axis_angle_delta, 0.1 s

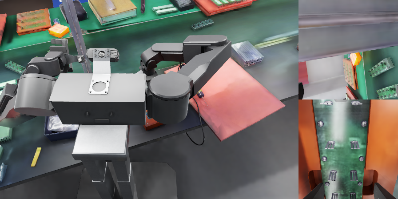R 366 -127 47, 1 0 -100, 91 42 1, 51. L 364 237 257, 93 -2 -35, -35 -1 -93, 100. Camera -439 -155 928, 62 2 -78, 2 -100 -1

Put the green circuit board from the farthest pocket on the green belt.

right position: -0.3 -0.1 -0.5; rotation: -0.04 0.99 -0.12 0.8; gripper: 5.0
left position: 0.0 0.0 0.0; gripper: 9.9
